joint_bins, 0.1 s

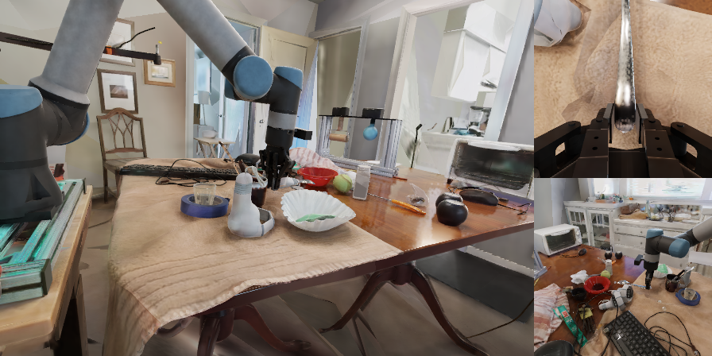R joints -199 -66 109 -130 -86 -31, 565 -36 52, -3 9 -100, 20 -98 -9, 20. Camera 200 -677 237, 46 86 -23, 89 -46 8

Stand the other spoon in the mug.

128 126 127 131 128 128 1
